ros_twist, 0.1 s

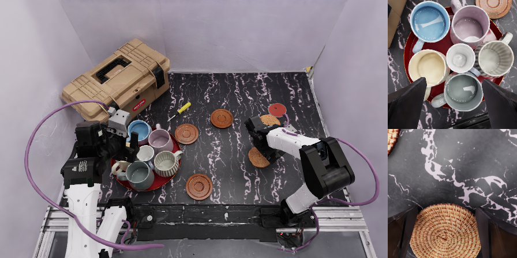R 275 -272 18, 33 -51 -79, -84 -54 0, 76. L 199 272 233, 74 -27 -62, -34 -94 0, 70. Camera -172 28 947, 52 2 -86, 0 -100 -2

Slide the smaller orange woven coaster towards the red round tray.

right_twist: {linear: {x: -0.034, y: 0.109, z: 0.019}, angular: {x: -0.02, y: 0.00, z: 0.10}}
right_gripper: {position: 0.075}
left_twist: {linear: {x: 0.000, y: 0.000, z: 0.000}, angular: {x: 0.00, y: 0.00, z: 0.00}}
left_gripper: {position: 0.070}
